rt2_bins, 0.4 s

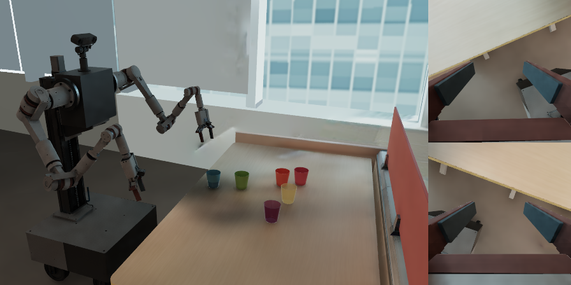R 608 -386 128, 25 9 -97, 35 -94 0, 78. L 602 388 125, 25 -9 -96, -34 -94 0, 78. Base. Head 0 23. Camera 1436 -1636 911, -34 88 -34, 93 36 0

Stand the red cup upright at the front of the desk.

0 128 128 150 128 129 128 0 128 128 151 128 128 128 0 128 128 128 128 128
